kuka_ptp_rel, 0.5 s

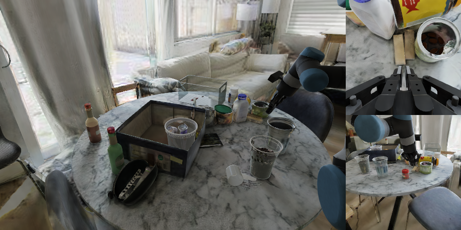R joints -233 -62 107 -147 -70 -59, 544 -366 78, 38 6 -92, 13 -99 -1, 7. Camera 107 520 520, 71 -53 -46, -61 -79 -3

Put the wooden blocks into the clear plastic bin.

PTP_REL {A1 1.46, A2 4.28, A3 -1.23, A4 -3.51, A5 0.57, A6 -0.35}
GRIP(6.9)
